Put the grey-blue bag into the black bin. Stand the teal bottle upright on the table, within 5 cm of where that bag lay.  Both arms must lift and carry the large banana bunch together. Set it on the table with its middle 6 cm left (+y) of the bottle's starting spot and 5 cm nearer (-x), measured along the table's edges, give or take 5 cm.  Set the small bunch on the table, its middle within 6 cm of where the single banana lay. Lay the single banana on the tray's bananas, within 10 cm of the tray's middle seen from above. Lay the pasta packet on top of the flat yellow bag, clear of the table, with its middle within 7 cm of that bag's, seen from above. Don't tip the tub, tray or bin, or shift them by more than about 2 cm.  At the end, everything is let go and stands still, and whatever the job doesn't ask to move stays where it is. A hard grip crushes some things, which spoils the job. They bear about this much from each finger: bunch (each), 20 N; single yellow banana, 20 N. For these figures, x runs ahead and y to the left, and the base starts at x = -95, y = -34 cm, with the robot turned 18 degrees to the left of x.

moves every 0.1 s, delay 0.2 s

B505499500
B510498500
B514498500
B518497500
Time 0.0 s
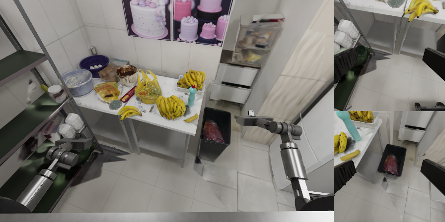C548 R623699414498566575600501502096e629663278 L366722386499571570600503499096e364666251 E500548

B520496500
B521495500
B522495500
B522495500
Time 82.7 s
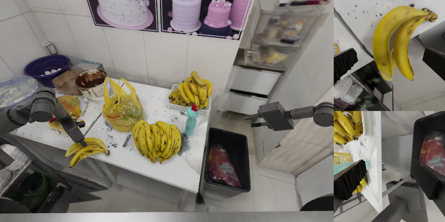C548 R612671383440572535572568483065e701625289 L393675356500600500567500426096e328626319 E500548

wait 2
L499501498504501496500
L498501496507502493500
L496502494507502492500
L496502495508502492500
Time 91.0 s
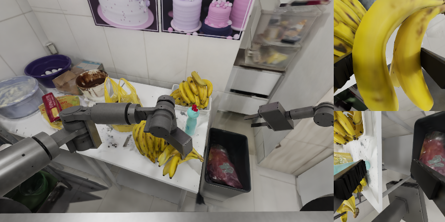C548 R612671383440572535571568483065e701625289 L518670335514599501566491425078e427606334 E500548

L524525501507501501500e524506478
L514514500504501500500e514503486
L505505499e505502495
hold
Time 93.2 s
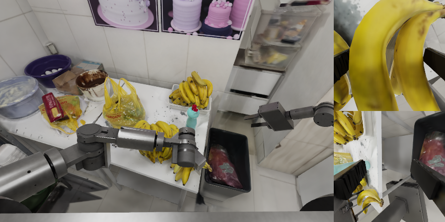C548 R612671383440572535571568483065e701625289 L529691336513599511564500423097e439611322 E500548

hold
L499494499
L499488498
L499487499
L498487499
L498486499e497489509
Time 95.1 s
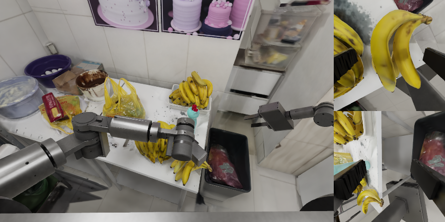C548 R612671383440572535571568483065e701625289 L528676337515598513565501424097e436604328 E500548

L502486552514495487500e472508516
L501480553515496485500e467509517
L499474551516498483500e463509517
L497470545516499483500e461509516
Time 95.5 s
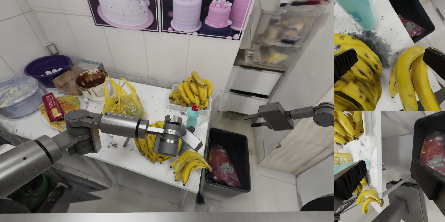C548 R612671383440572535572568483065e701625289 L529669360533587536570503429097e423608335 E500548

L496468536514500484500e463507513
L495468527512502486500e465506511
L494472518510502488500e470505508
L495479511507502491500e477504505
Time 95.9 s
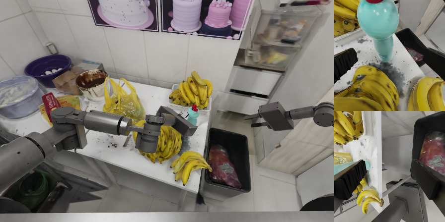C548 R612671383440572535572568483065e701625289 L528655376553566553570501429097e409611340 E500548

L496488505504502495500e486503503
L498496502e495501501
hold
hold
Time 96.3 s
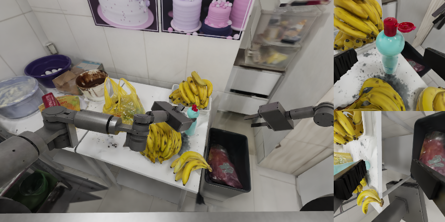C548 R612671383440572535572568483065e701625289 L527649379560557556569500427097e401612342 E500548

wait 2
L504503503
L508506506
L509507507
L509508507
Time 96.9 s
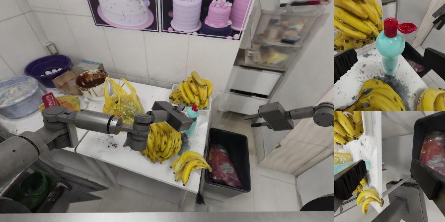C548 R612671383440572535572568483065e701625289 L528650380560557556569500427097e402612342 E500548

L509508507
L507505505
L506505505
L507508507
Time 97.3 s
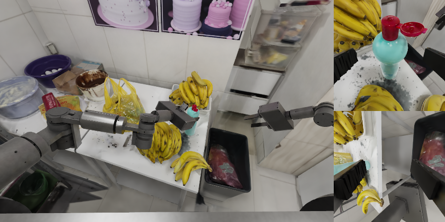C548 R612671383440572535572568483065e701625289 L532652383560557556569500427097e406612341 E500548

L508509507
L509508507
L509508507
L508508507
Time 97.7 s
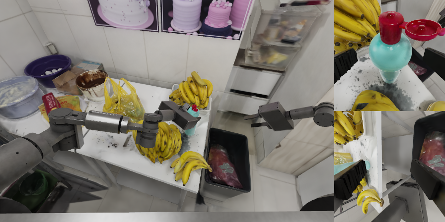C548 R612671383440572535572568483065e701625289 L535656386560557556569500427097e409612340 E500548

L507507506
L505506504
L504504503
L502502502500499500492
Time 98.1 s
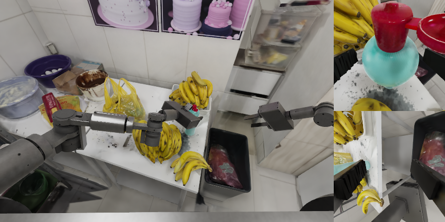C548 R612671383440572535572568483065e701625289 L538658389560557556569500427097e412612339 E500548

L500501500500499500492
L500501499500500500484
L501500500500500500484
L500500500500500500484
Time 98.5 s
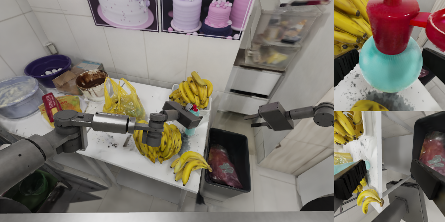C548 R612671383440572535572568483065e701625289 L539659389559557557569500428081e413613338 E500548

L500500500500500500484
L500500500500500500484
L500500500500500500484
L500501500500500500484
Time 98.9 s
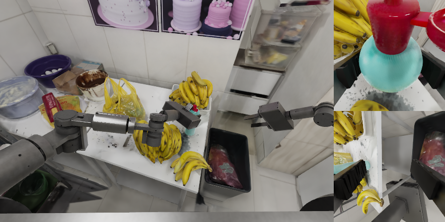C548 R612671383440572535572568483065e701625289 L539659389559557557569500428059e413613338 E500548

L500501500500500500484
L500500500500500500492
L500500500500500500492
L500498500500500500492
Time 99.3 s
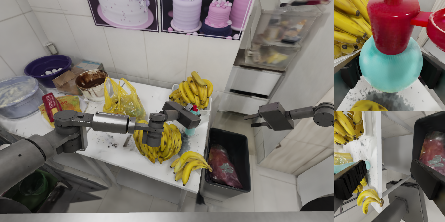C548 R612671383440572535572568483065e701625289 L539659389559557557569500428059e413612338 E500548

L500496500
L498492500
L496488500
L496486500
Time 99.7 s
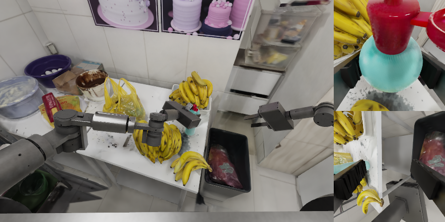C548 R612671383440572535572568483065e701625289 L538657389559557557569500428059e412612339 E500548

L496486499
L496487499
L495487500
L495487500
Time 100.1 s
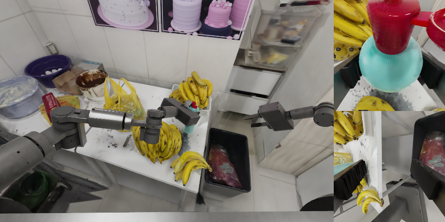C548 R612671383440572535572568483065e701625289 L536652389559557557569500428059e410609341 E500548

L497490500
L499496500
hold
hold
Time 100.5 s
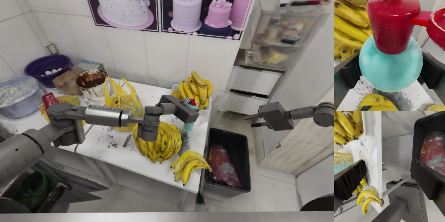C548 R612671383440572535572568483065e701625289 L535648389559557557569500428059e408607342 E500548

hold
L492497503499500500490e493500502
L470489511496499500490e474502507
L442476521494497500490e451504511
L419461526494497499490e432505511
L402448523496499498490e418505506
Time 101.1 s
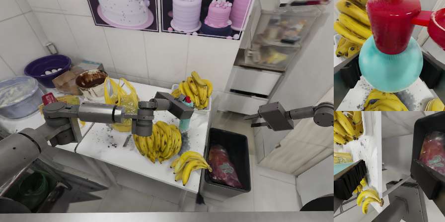C548 R612671383440572535572568482065e701625289 L522643393558561555571496429059e395608344 E500548

L392440517499501498490e413504499
L391437508503502499490e416502491
L400441498506502500490e426501486
L421454493507502500490e443500485
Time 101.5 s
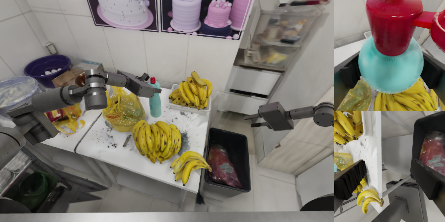C548 R612671383440572535572568483065e701625289 L477618399560561553569494428059e364610344 E500548

L453473494505501500490e465500489
L482491498e487500496
L497498500
hold
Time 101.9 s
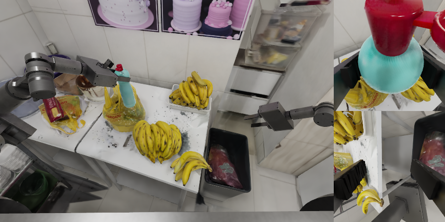C548 R611671383440572535572568483065e701625289 L455606396560557555568499427059e346610340 E500548

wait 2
L499500500e500501499
L496499500500501500490e500505498
L493499500501502500490e500511495
L489498500e500516493
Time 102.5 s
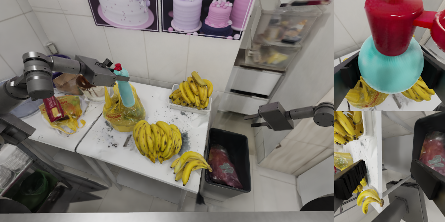C548 R612671383440572535572568483065e701625289 L454605396561557555567500426059e346611339 E500548

L484498501501502499490e500521490
L480499501501503498490e500526486
L474502502501502498490e500529484
L468506502e500531481
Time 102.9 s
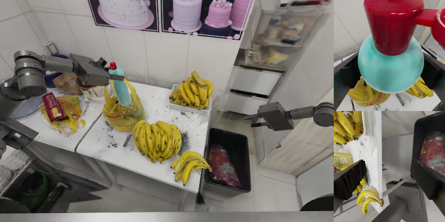C548 R612671383440572535572568483065e701625289 L449604396563556554565501424059e346617336 E500548

L463510502501501499490e500532478
L458515501e499534474
L453521500500501499490e499534471
L449525498e500534468
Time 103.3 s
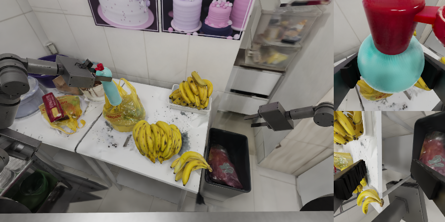C548 R612671383440572535572568483065e701625289 L434607397565553554563502423059e346630327 E500548

L445530495e500533466
L444534492e500531464
L443538489498499499490e499529463
L443540485498498500490e499526463
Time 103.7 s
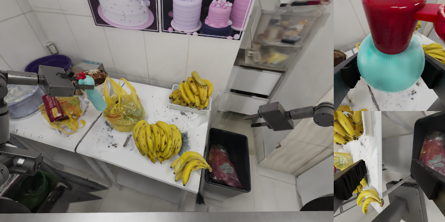C548 R612671383440572535572568483065e701625289 L408620395566553554562502422059e346646312 E500548

L445541481e499523463
L448540478498499501490e500520464
L452537476497498501490e499516468
L458533476e500514469
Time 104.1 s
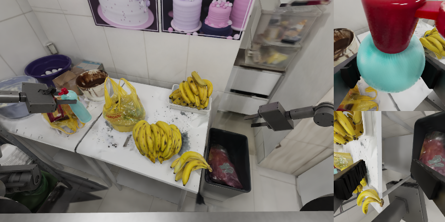C548 R612671383440572535572568483065e701625289 L387635389564554554564501423059e346655298 E500548

L465529478499499501490e500511473
L472524481e500508478
L480517485499499501490e500506484
L489510491e500503491
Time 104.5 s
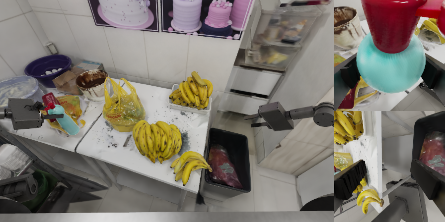C548 R612671383440572535572568483065e701625289 L368649378563557554565500424059e346660286 E500548

L496504496e500501497
hold
hold
hold
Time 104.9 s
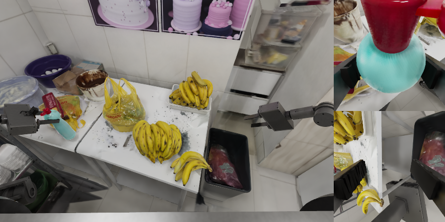C548 R612671383440572535572568483065e701625289 L366651376562557554566500425059e346662282 E500548

hold
L500506501
L500512501
L501514500499500499490
L501513500
L500509500
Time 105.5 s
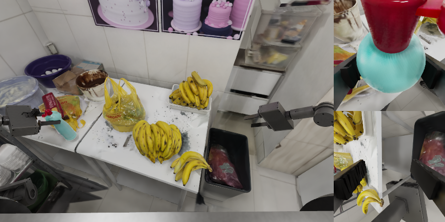C548 R612671383440572535572568483065e701625289 L366655376562557554566500424059e347663281 E500548

L500506500
L500505500
L500505500
L500503500500500500539
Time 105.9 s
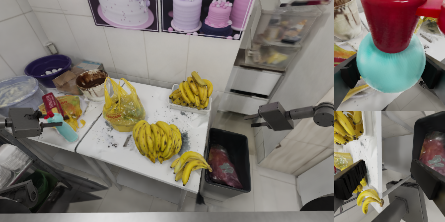C548 R612671383440572535572568483065e701625289 L366658376562557553566499424059e348663280 E500548

L500501500500500500539
L500500500500500500517
hold
hold
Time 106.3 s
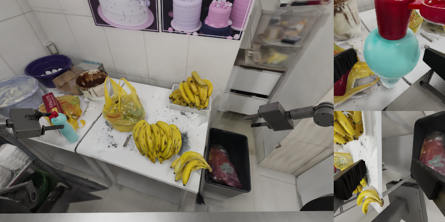C548 R612671383440572535572568483065e701625289 L366659376562557553566499424097e349663279 E500548

hold
L496497497
L492493493
L491492493
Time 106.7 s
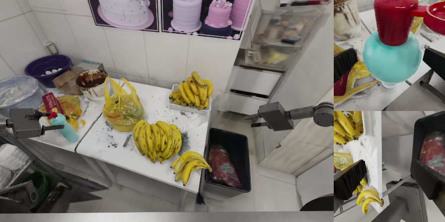C548 R612671383440572535572568483065e701625289 L365658375562557553565499424097e348663279 E500548

L491493493
L491493493e487497494
L491492493e487497494
L491493492
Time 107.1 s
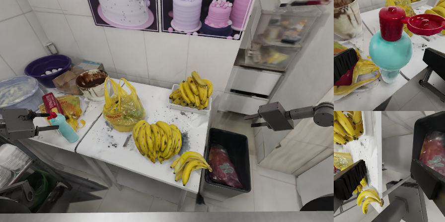C548 R612671383440572535572568483065e701625289 L362655372562557554565499424097e345662278 E500548

L493495495
L493494495
L492493493
L491492493
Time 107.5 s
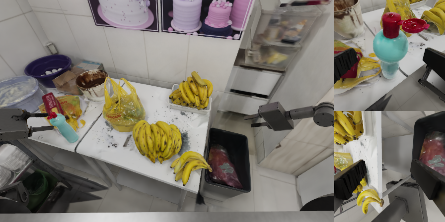C548 R612671383440572535572568483065e701625289 L358652370562557553565499424097e341661277 E500548

L491492493
L491492493
L491492493
L491493493
